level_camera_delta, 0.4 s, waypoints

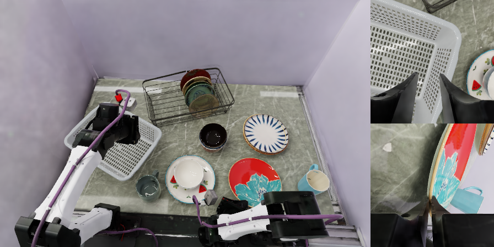R 217 865 212, 33 55 77, 30 -83 47, 5. L -199 712 425, 25 71 66, 96 -11 -24, 36. Camera 903, -1 83 55, 100 1 0

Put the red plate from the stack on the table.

R500497502501499499495 L500500500500500500499
